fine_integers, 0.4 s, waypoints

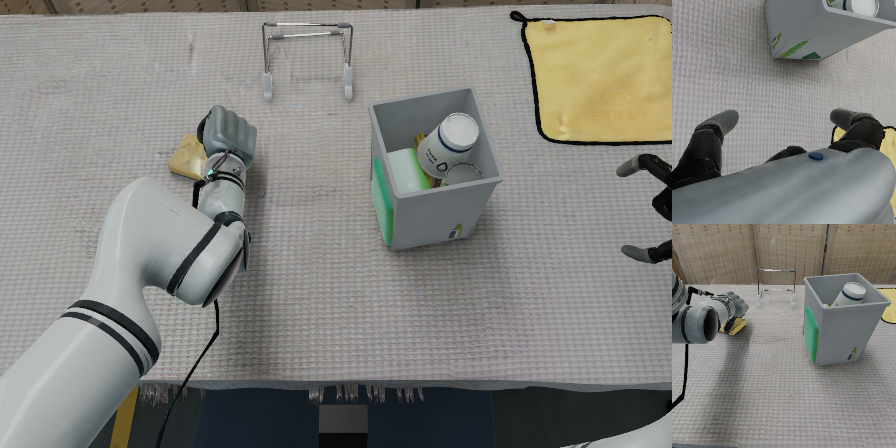R 309 -365 211, 40 45 -80, 90 -3 43, 80, tips 15 75 142, 10 147 155, -3 82 89, -22 83 86, -36 84 76. L 538 158 18, 11 34 -93, 95 -31 0, 58, tips -4 83 134, 11 133 148, 17 78 85, 32 81 77, 49 80 70. Camera -1 -1 849, 45 -2 -89, -7 -100 -2
30877,-36493,21087,-20132,-21751,-9967,8030,1469,7522,14204,1018,14736,15459,-293,8171,8945,-2173,8285,8568,-3635,8379,7553,53830,15801,1787,-23449,-16996,-4375,5785,-409,8263,13385,1060,13275,14807,1688,7824,8544,3172,8122,7673,4928,8032,6977

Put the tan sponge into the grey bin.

30875,-36502,21083,-20147,-21748,-9973,8528,1469,7531,14199,1008,14656,15468,-292,8173,8942,-2175,8284,8577,-3638,8377,7563,50403,8486,15368,-25633,-11120,-3407,3644,-409,8260,13388,1062,13248,14805,1686,7826,8539,3172,8123,7671,4928,8032,6977
